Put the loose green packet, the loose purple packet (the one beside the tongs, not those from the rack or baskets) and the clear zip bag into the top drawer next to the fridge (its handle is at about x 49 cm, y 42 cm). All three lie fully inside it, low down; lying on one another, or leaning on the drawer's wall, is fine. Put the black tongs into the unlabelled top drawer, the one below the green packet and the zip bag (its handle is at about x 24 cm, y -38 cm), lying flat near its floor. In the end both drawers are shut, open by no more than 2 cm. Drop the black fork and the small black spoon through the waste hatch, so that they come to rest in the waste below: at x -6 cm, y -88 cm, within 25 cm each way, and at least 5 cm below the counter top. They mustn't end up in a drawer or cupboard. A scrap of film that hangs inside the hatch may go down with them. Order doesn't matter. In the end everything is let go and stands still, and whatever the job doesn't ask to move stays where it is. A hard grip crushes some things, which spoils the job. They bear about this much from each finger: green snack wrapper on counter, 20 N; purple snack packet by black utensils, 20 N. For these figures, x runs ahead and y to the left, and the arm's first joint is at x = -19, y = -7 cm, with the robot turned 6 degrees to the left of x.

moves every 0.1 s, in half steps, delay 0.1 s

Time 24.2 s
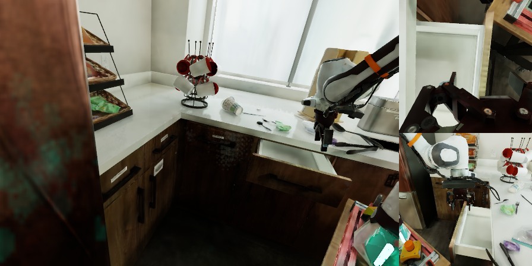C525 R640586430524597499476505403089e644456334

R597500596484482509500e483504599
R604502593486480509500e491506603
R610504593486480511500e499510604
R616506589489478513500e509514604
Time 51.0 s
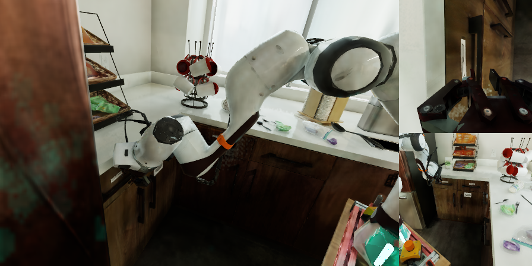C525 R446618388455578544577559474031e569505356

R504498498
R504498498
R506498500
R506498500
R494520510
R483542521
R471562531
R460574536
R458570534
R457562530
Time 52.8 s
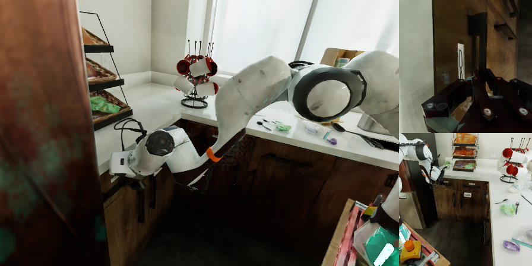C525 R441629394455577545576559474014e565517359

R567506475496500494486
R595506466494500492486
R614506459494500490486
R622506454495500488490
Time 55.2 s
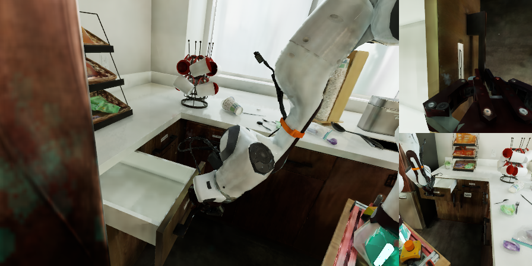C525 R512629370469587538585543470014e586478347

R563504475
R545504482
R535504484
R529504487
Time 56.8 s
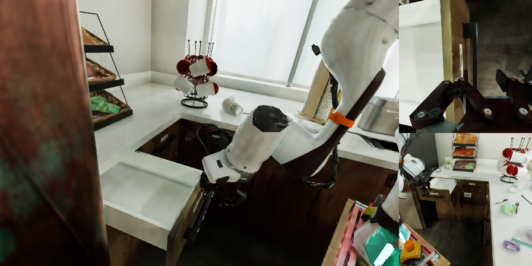C525 R522611365486594532590526466057e606464344

R530406535495496480527
R527412531495496482517
R523436519495496486513
R517460511498496490507
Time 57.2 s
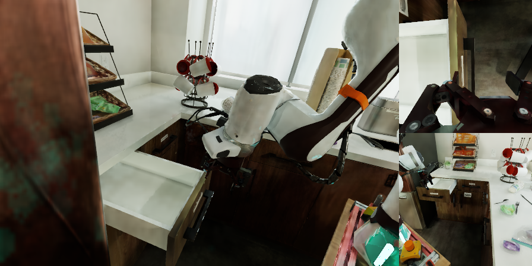C525 R525598371495595530592516466089e616460343

R510478504500496494500
R508490502
R506492502
R506492502
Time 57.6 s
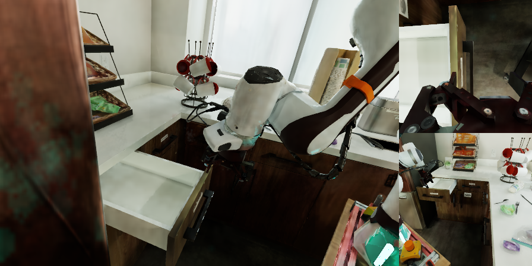C525 R526596371496595530593515466089e619459343

R504490502
R502490502
R500492502
R500494502
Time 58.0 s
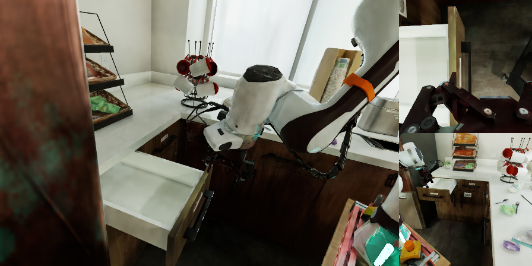C525 R526595371497595530593514467089e619459343

hold
hold
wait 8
R500502508498502500500e496502502
R500500534498510500500e492502508
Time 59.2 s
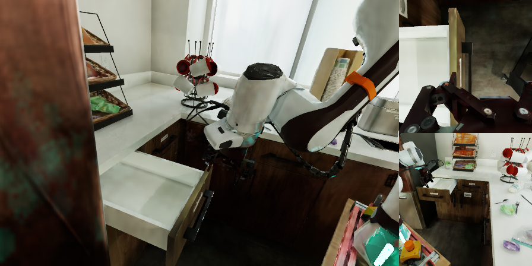C525 R526595371497595530593514467089e620459343

R499496574498520500500e487506517
R500492622498532500500e479508529
R504488670496544500500e472514541
R516490709494554500500e463518556
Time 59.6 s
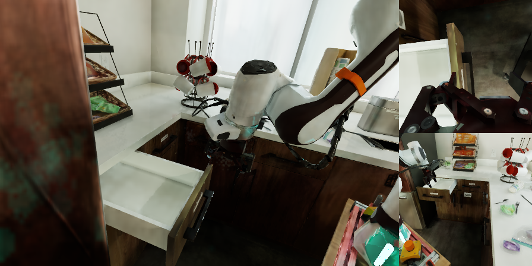C525 R529593385500596528587513453089e620459346

R533494739492564498500e457524572
R558496762492570498500e458530586
R585500776490574500500e465536598
R559506695492552500500e470530577
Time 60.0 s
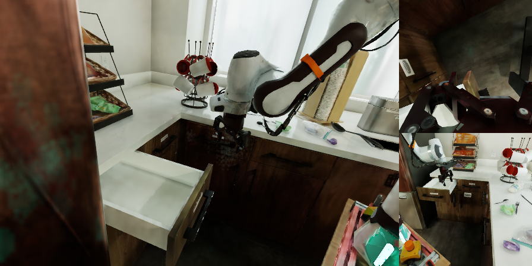C525 R538590417508597524569512429089e619461353

R581506696492556502500e478534585
R610506705490562504500e490536593
R657500733488574507500e507542606
R623502681490554506500e506536586
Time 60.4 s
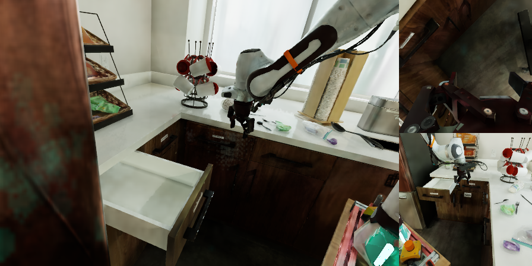C525 R559588453513598514537508408089e619464365

R646504679490554508500e516540591
R664506669490558510500e528542591
R698504673491564512500e543546596
R650506633492546508500e532540577
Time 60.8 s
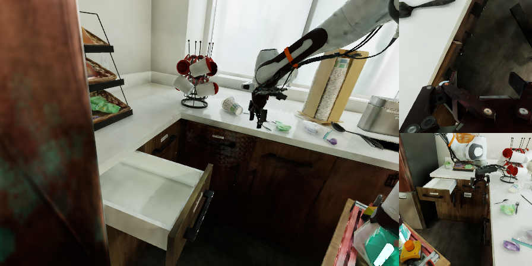C525 R582587475511599507511506401089e623467374

R658508621494544508500e539540574
R655508605494544510500e543542570
R667506598495544512500e551542566
R666504590495540512500e553540562
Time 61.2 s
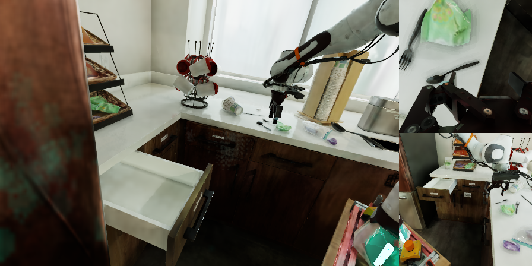C525 R610586491506600502485503401089e631471383

R640506574496532510500e546538552
R589510554498522506500e530532543
R538512536498512502500e513526531
R503514524
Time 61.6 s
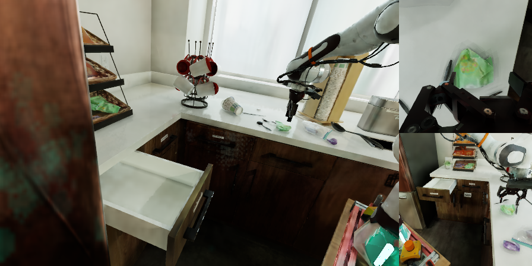C525 R633585500501600500469500405089e638474388

R491512518
R493512516
R501512514
R503512514
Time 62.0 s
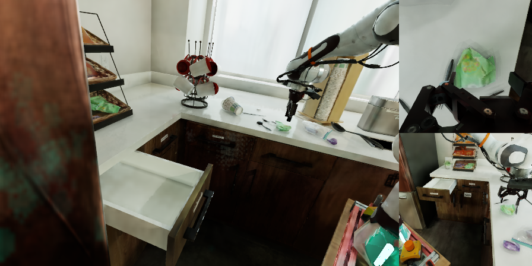C525 R632585501500600500469500405089e638475389

R505512514
R504508510
R504504508
R504500504
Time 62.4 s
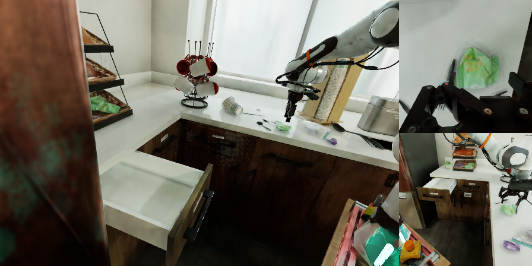C525 R632587503500600499468499405089e638476391

R504498500
R504496498
R504498496
R504498496
